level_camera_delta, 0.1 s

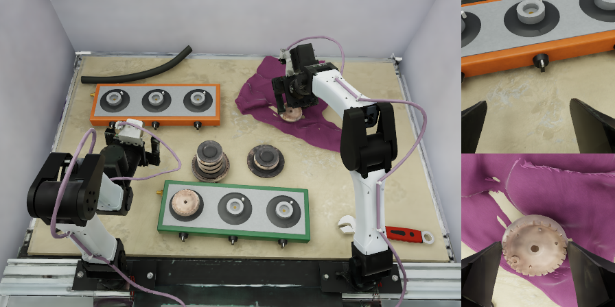R 201 918 682, -13 89 44, 97 1 26, 72. L -243 895 545, 14 22 97, 99 7 -16, 88. Camera 962, 1 87 49, 100 -1 0

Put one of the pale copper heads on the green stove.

R505456499499501499484 L500500500
